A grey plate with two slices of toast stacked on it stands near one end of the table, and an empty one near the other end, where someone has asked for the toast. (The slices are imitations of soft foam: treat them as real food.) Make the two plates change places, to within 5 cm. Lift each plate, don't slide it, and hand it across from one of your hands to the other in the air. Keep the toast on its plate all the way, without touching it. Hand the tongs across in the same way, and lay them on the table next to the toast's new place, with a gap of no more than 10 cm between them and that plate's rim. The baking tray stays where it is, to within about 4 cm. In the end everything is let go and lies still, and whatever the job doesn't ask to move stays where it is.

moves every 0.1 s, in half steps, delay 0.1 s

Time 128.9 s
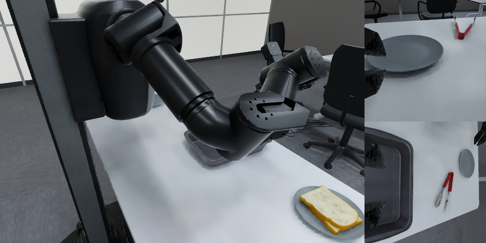C530 R557591447467566567590500544050e524555338 L414639582579559519446580476020e358541519

L596470462462470501513
L595476464462468504509
L596478457460470505512
L599478457460470505508
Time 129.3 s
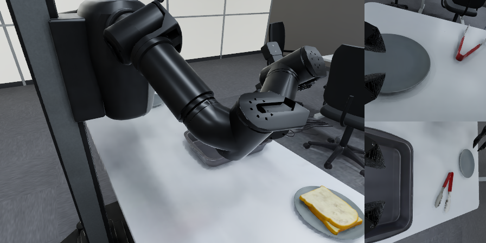C530 R557591447467566567590500544050e524555338 L430635576573566519453569445032e354537511

L600478457460470505512
L602476458461470503509
L604474459462470504512e511528510
L608472461462472504509e523544527
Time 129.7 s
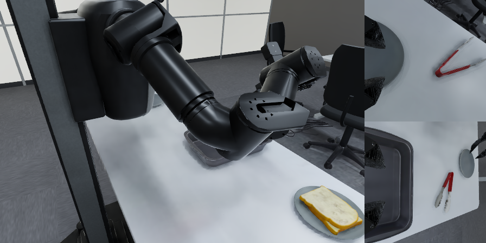C530 R557591447467566567590500544050e524555338 L451632568563576514470541414046e354539511

L611470463462472501512
L609472464461472503509
L602474463463472502511
L599472470468474502507
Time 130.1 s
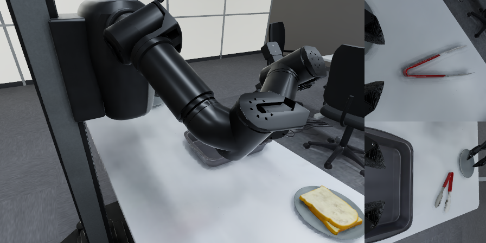C530 R557591447467566567590500544050e524555338 L469629561558581506488516402058e361548519

L575480478477482502507
L558482490487488500500
L527492495493494501500
L511494501
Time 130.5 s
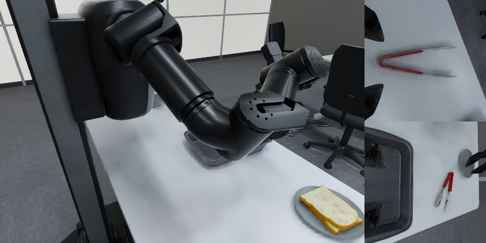C530 R557591447467566567590500544050e524555338 L482626557556583500501500400065e373558527

Le501508494
Le499508493
L502500496
hold
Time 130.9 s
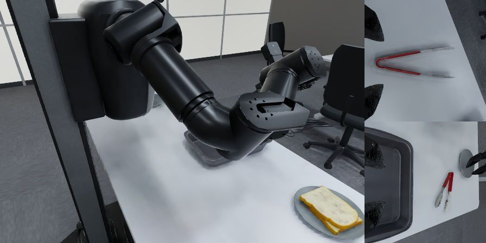C530 R557591447467566567590500544050e524555338 L482625557556583500501500400065e374559528

hold
hold
L507520499
L516542499
L526566497
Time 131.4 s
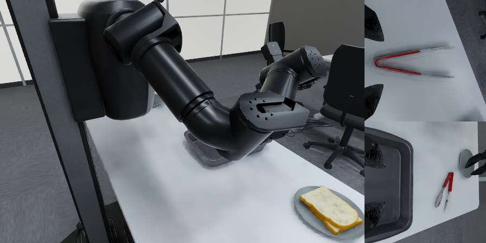C530 R557591447467566567590500544050e524555338 L483628557556583500501500400065e375560528

L532580498
L531580495
L529574496498498499500
L526554497e529532494
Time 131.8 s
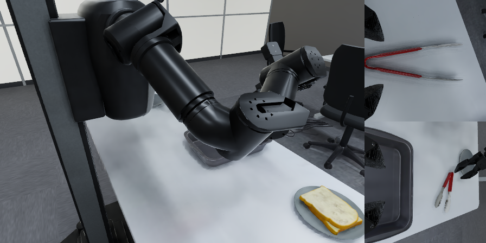C530 R557591447467566567590500544050e524555338 L490643557556583501501500400065e381565529

L522540495
L524530496
L522528500
L513518500500500500460
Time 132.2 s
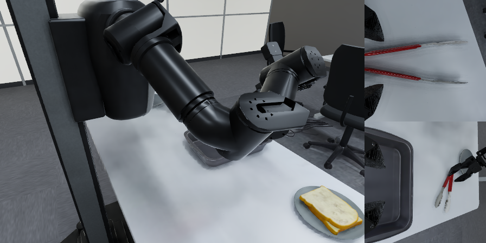C530 R557591447467566567590500544050e524555338 L494651557556583501502500400065e385569529

L504504500500500500460
L502500501500500500460
L501500503500500500461
L499500502500500500472
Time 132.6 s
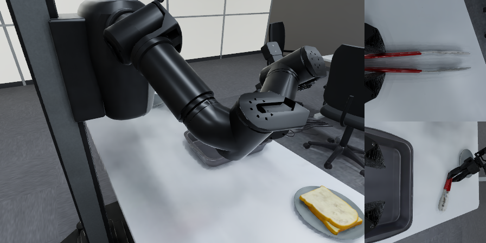C530 R557591447467566567590500544050e524555338 L495652556556583501502500400025e387570529

L498502499500500500478
L498502499500500500479
L497502501500500500479
hold
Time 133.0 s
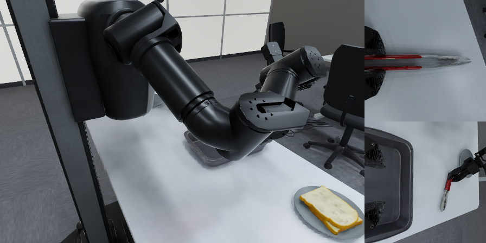C530 R557591447467566567590500544050e524555338 L496652557557582501502500400022e387570529

hold
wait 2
L500480500
L500458500
L505426503
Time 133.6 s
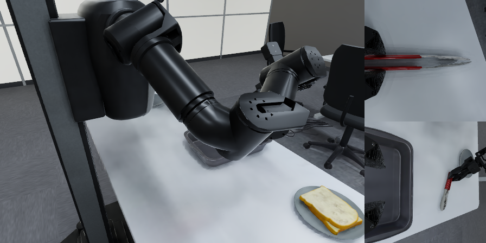C530 R557591447467566567590500544050e524555338 L494651556556583500502499400022e386569529

L506406505
L517404488504508497490
L526408470504516497490
L544440432502530496490
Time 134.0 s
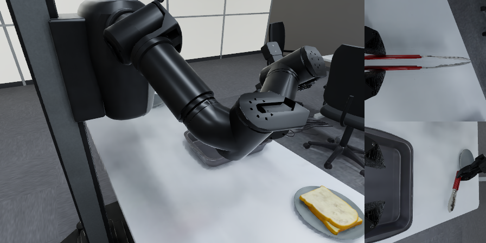C530 R557591447467566567590500544050e524555338 L495635554555583498498499400022e386566532

L559468406502542496490
L560490385498548499490
L559492386501548498490e560496536
L558492388501548498490e569506527
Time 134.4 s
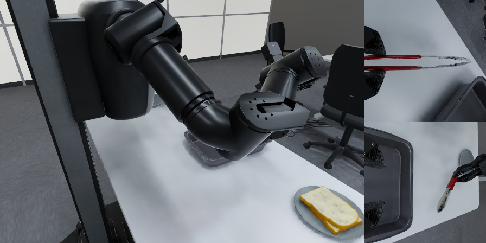C530 R557591447467566567590500544050e524555338 L505629535553583483470499405022e394562540

L560490380499548497490
R491512509 L560488385501548498490
R482522520 L558490384501548498490
R459544538 L559490382499548497490
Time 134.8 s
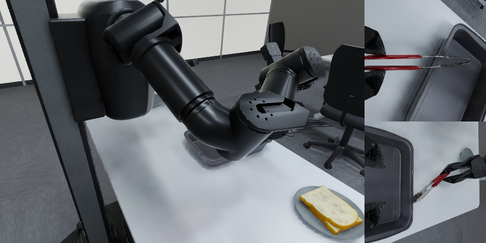C530 R556593448468567567590500543050e524556339 L516628512544583466440500420022e410564544

R447558550 L557492381499548497490
R437564552 L556492389501546498490
R440562551 L551490394501544498490
R452548539 L541490420499532497490e575512478
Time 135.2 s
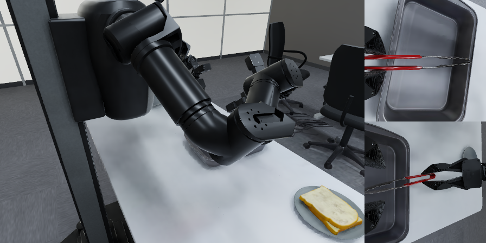C530 R547604458468567567590499543050e522562343 L527628490531583454417500444022e429566544

R465534527 L530494443498522499490e554510480
R485516513 L516496472500512500490
R491504505 L509494491
L505494498
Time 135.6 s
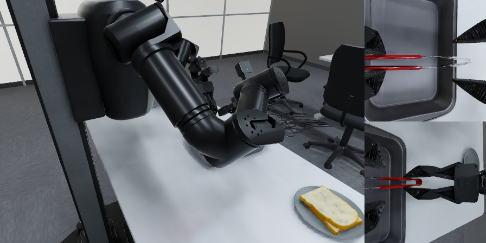C530 R542610462467567567590500544050e521566345 L531627480525583450410499455022e439568541

L504494497
L502494496
L502494496
L501496498
hold
